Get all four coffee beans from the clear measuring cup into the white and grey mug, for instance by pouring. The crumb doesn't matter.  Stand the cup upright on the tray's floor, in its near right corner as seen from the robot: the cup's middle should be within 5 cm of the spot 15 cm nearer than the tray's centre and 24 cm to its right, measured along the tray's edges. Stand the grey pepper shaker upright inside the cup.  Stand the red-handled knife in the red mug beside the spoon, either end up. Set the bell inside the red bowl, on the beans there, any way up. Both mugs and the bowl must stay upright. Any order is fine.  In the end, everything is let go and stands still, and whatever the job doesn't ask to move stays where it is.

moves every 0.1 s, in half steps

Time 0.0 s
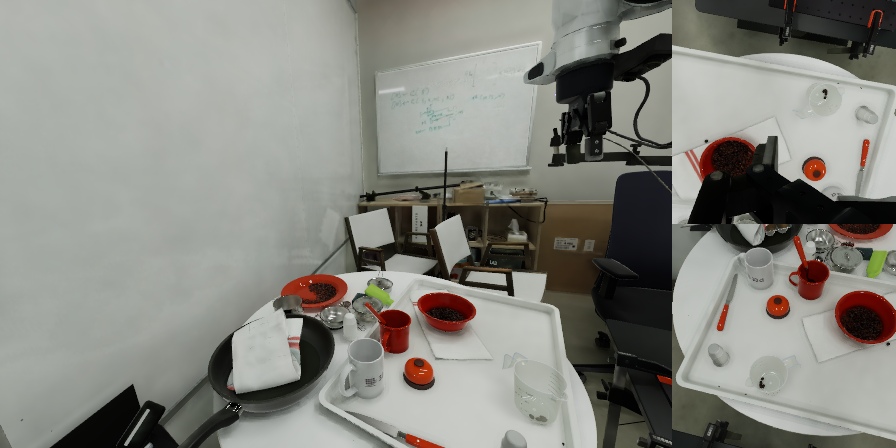C515 R613516376503599486459488410089e691451297

R498508501499502498482
R498518501497504497482
R490542506492512492484
R485564509488520489494
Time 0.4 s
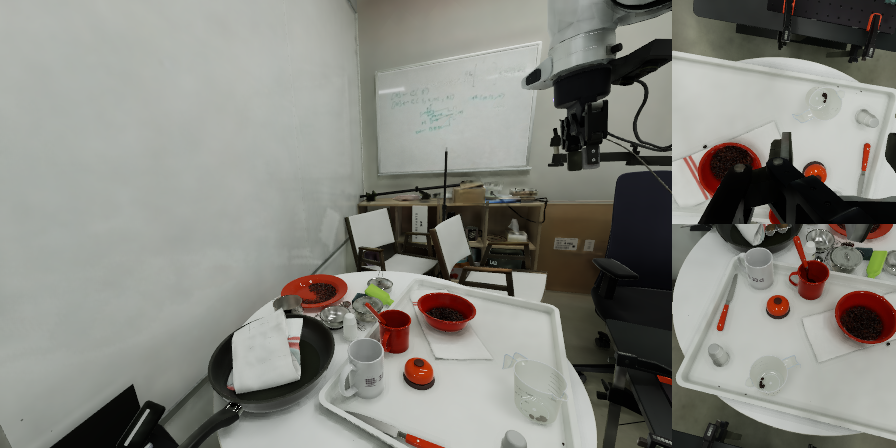C515 R613518376504599485458488410070e690450298

R480584514485526486500
R475596516483530485500
R475596518483530485500
R475596518481530485500
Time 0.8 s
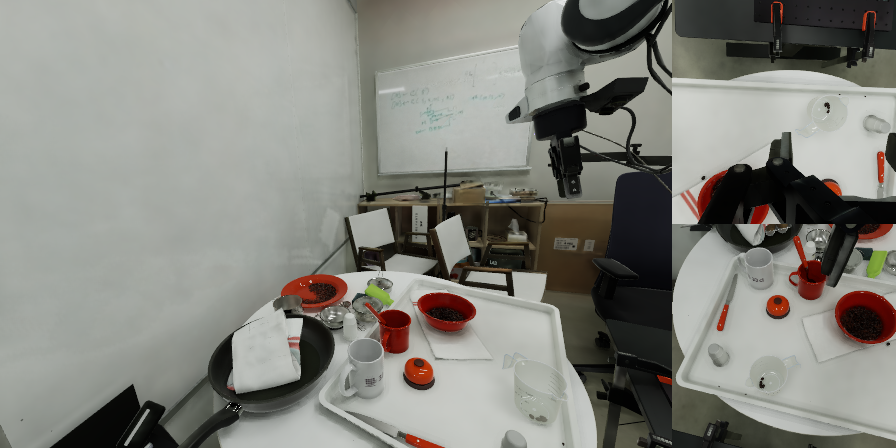C515 R611531377510597477447486416070e682447304

R477594519481532485500
R477594519482532483500
R481566518488526489500
R479564519488526489500
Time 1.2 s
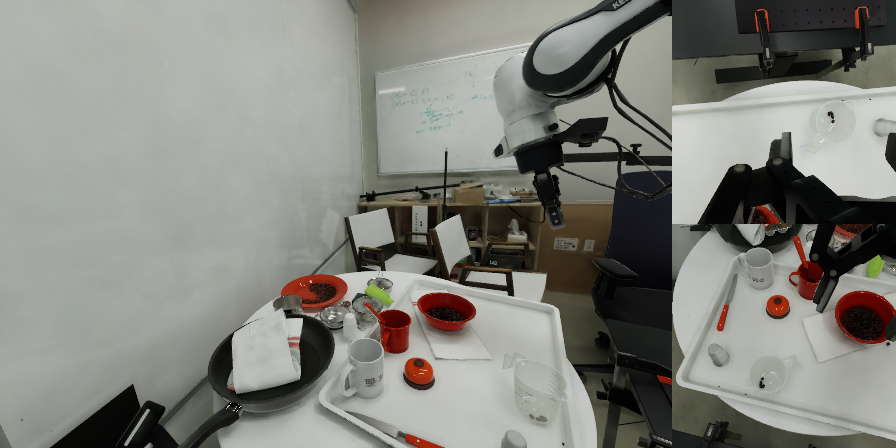C515 R608547378515593466435484426070e670445314

R476566521486528488500
R474574522485530486500
R478558521488524489500
R476566523487524486500
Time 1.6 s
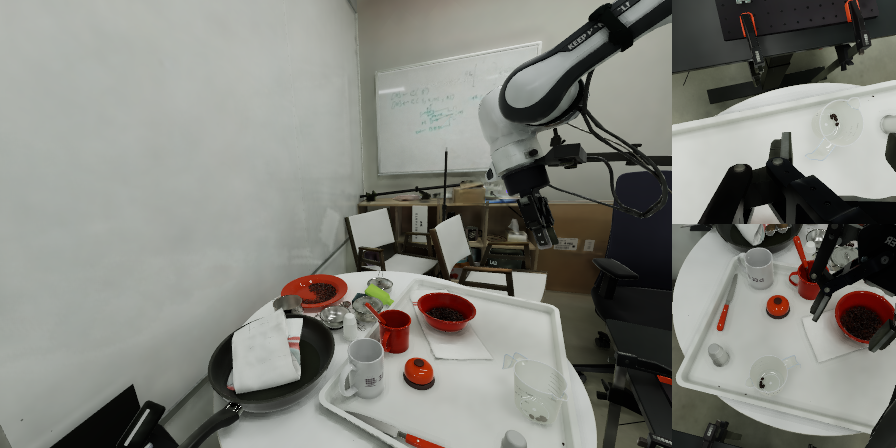C515 R606557379517589459427483434070e661445321

R473570524487526486500
R471580526485530484500
R478562523489524487500
R477568525487526486500
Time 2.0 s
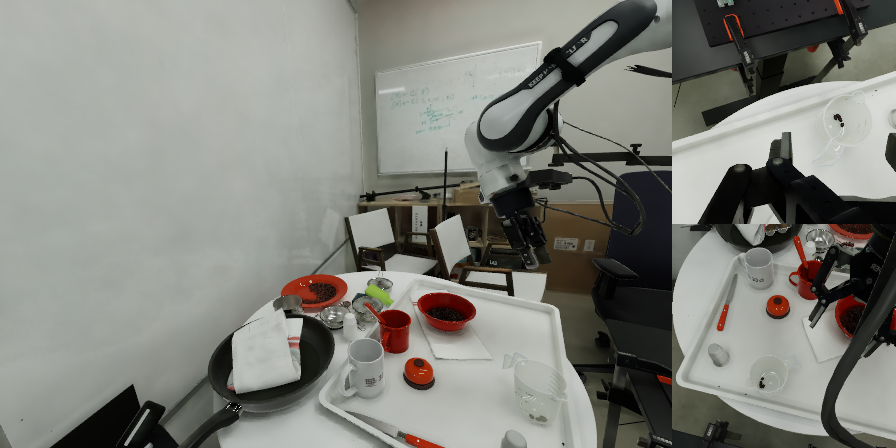C515 R603568380518585451419485444070e650448330

R475572525487528486500
R473582526485530484500
R477564525489524487500
R475570525487524486500
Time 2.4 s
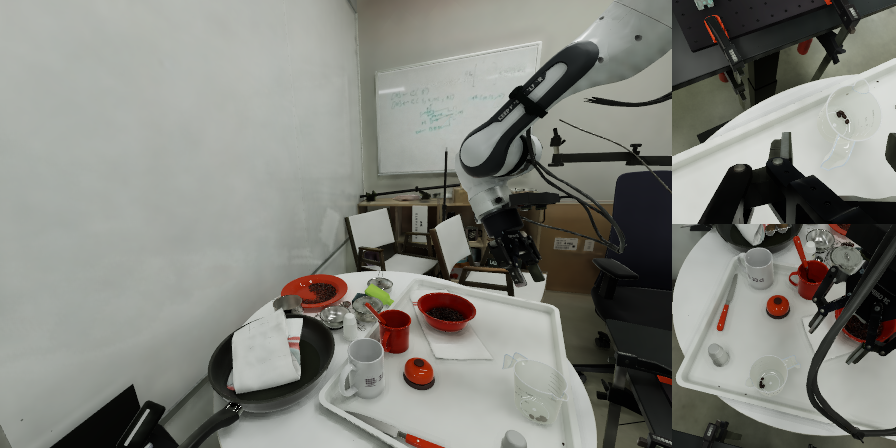C515 R601579382518580443412487454070e640453338

R471574524485526484500
R469582525484530483500
R476562521487524486500
R473564516485524484500
